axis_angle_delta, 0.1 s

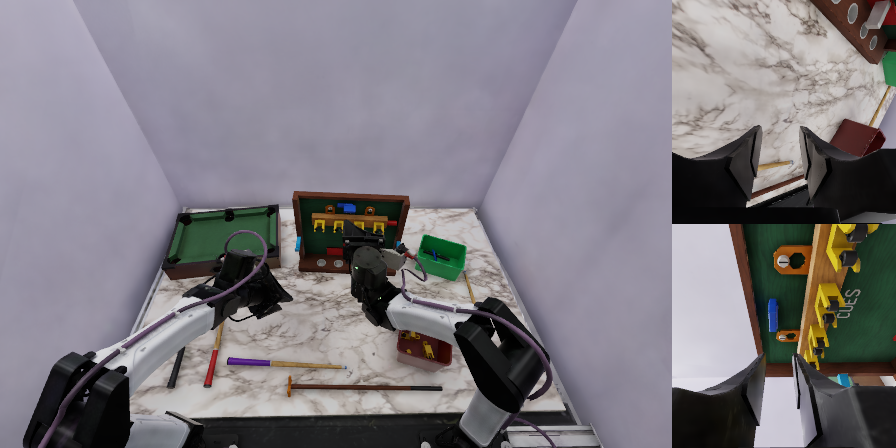R 445 -54 246, 100 -7 -1, -2 -3 -100, 30. L 313 125 108, 54 -38 -75, 30 -74 60, 37. Camera -96 -5 840, 68 -2 -73, -2 -100 1

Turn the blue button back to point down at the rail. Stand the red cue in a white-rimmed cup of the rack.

right position: 0.9 0.2 0.7; rotation: 0.93 -0.15 -0.34 1.5; gripper: 3.0
left position: -1.0 3.4 0.6; rotation: 0.59 0.32 -0.74 7.6; gripper: 3.7
